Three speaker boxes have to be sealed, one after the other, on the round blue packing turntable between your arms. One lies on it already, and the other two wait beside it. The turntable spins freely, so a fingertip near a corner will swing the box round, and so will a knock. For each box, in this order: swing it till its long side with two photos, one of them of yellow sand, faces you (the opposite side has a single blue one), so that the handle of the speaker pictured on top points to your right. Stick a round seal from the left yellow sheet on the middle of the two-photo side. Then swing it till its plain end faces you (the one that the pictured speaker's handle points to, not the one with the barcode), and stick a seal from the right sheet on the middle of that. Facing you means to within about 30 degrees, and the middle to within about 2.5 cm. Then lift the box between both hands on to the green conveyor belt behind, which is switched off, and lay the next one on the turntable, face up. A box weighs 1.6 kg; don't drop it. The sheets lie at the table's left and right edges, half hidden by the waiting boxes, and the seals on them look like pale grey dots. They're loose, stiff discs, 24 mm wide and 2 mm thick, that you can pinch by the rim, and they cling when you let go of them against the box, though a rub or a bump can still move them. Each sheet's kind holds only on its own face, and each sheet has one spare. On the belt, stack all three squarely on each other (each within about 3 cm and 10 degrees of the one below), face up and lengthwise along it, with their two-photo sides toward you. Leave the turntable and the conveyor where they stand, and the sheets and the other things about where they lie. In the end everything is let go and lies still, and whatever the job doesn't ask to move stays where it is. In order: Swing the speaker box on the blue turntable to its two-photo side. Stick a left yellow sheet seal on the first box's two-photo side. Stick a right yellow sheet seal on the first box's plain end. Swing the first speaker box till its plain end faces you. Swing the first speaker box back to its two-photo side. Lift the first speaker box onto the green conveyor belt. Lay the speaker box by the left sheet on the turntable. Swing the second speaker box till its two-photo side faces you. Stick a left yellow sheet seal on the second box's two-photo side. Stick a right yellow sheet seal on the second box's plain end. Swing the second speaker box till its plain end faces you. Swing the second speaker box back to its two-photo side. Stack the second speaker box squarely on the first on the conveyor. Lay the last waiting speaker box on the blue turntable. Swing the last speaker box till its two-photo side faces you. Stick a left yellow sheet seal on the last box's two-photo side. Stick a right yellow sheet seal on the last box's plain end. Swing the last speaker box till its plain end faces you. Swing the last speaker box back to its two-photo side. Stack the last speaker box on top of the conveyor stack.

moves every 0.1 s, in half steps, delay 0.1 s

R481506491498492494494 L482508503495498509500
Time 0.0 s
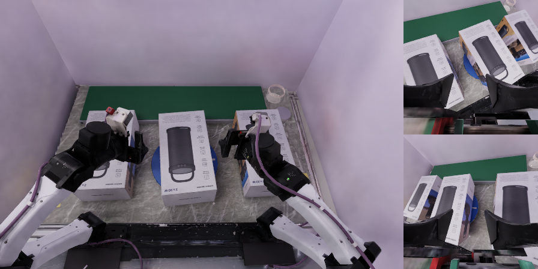C557 R537675360467536588593526524086 L458675352539553576592486463086

R463510483495484489494 L464516507487498516500
R416522461487464473481 L417536509468496533489
R386528446482452462485 L378544508456498545489
R357528434479440450473 L352554493441502546484
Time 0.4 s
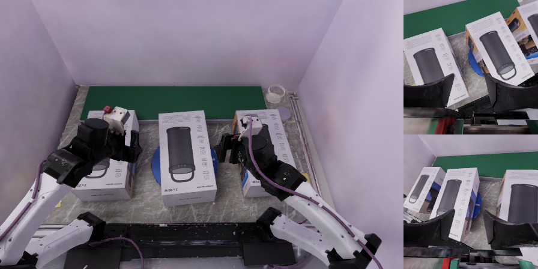C557 R529678355459542581591522535071 L450679354529562573595492469079

R351528430480436448483 L342570469429510543491
R352530428481434445472 L339570457431512533487
R355526424480432448483 L339556457441512525492
R351528419478428448472 L338544462453512518489
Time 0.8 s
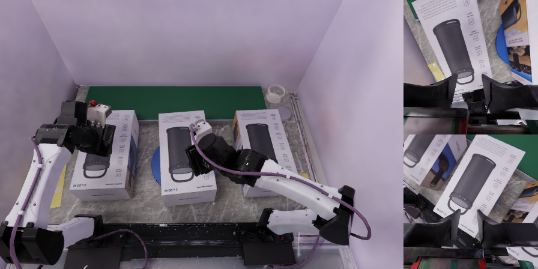C557 R503686344450566556577505564040 L422690355508587548598503478063

R350534416476424447483 L338536466462512512494
R360542415476426447478 L339530457466510508491
R372546417474428448489 L339528448471510503494
R422562433478444459486 L357536439472510501492
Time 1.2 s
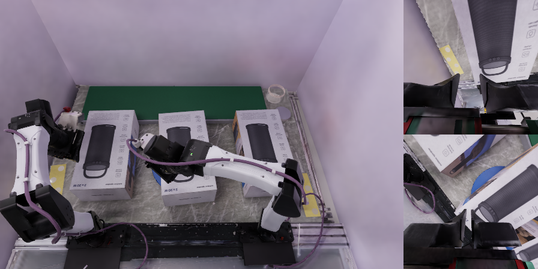C557 R476693333453584529549497587010 L394698349500596527598505483052

R466574449484458468495 L371544435471512499495
R522570469489474479500 L409572449467512505500
R538554482495484489500 L436594466462510512500
R553536486498492494500 L461614486459508522500
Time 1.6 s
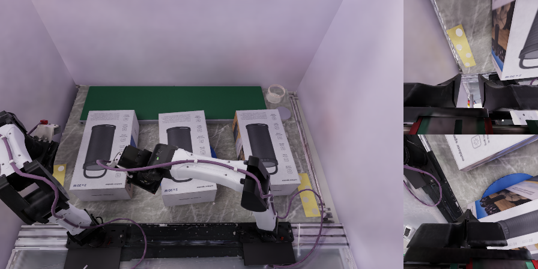C557 R470707325466593512529498596000 L373709339500600510599502484046

R556500488500494504500 L472628496457504527500
R574474484501498508500 L477606503466502527500
R590472482503500507500 L474576506476496525500
R613474485504506505500 L476536504489494520500
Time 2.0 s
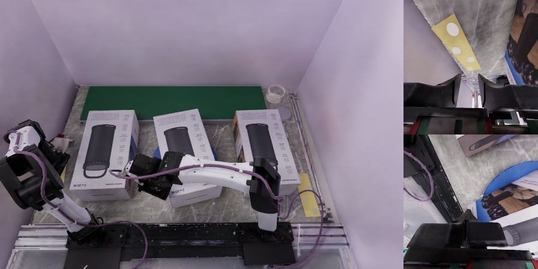C557 R478710322465593510527500596000 L372726339493599490597505477046

R628478490503510503500 L481512501495494515500
R639482507505518507500 L492504497497496508500
R646486523506526508500 L501502493495496504500
R646490543509536516500 L505502491
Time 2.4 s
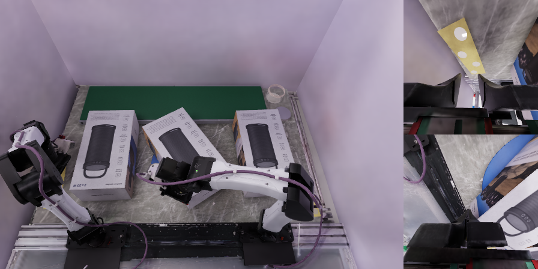C557 R496708320462592512529500596000 L369729340486598489597512479046

R640492554513542521500 L507502491
R618494559515544524500 L507502491
R600494562516544523500 L505502491
R569492556514538518500 L504502494
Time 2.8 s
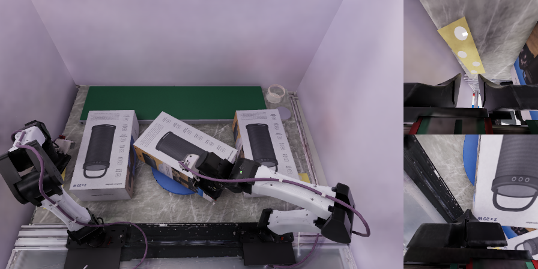C557 R518707326455586524547500588000 L369729340484598488597513480046

R550490546512532512500 L503502497
R525468522509520507500
R509446507508512503500
R499420492505508502500
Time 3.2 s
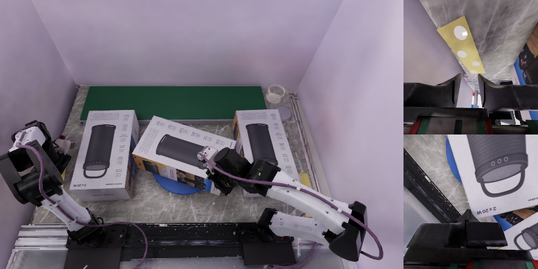C557 R525706331454582533559500581000 L369729339484598488597513480046

R494394485506508504500
R493410483503506503500
R504444488499508498500
R513478495498510494500
